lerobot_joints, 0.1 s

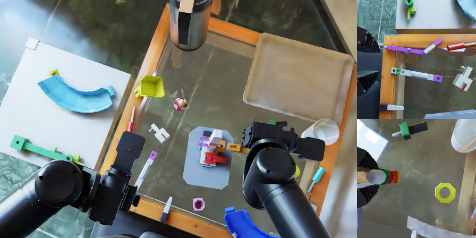R joints -17 -13 50 -68 -124 -29 -61, 340 -136 60, 1 -1 -100, -99 -14 -1, 18. L joints 21 25 -23 -114 85 61 77, 133 149 144, 0 7 -100, -4 -100 -7, 29. Camera 172 16 1086, 18 6 -98, 31 -95 0
{"right_j1.pos": -16.7, "right_j2.pos": -13.3, "right_j3.pos": 49.8, "right_j4.pos": -67.9, "right_j5.pos": -123.9, "right_j6.pos": -29.1, "right_j7.pos": -61.0, "right_grip.pos": 19, "left_j1.pos": 20.7, "left_j2.pos": 24.7, "left_j3.pos": -23.2, "left_j4.pos": -114.5, "left_j5.pos": 84.6, "left_j6.pos": 60.8, "left_j7.pos": 76.9, "left_grip.pos": 31}

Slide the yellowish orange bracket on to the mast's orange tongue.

{"right_j1.pos": -17.5, "right_j2.pos": -13.0, "right_j3.pos": 52.0, "right_j4.pos": -67.8, "right_j5.pos": -125.9, "right_j6.pos": -30.5, "right_j7.pos": -60.3, "right_grip.pos": 0, "left_j1.pos": 20.7, "left_j2.pos": 24.7, "left_j3.pos": -23.2, "left_j4.pos": -114.5, "left_j5.pos": 84.6, "left_j6.pos": 60.8, "left_j7.pos": 76.9, "left_grip.pos": 31}
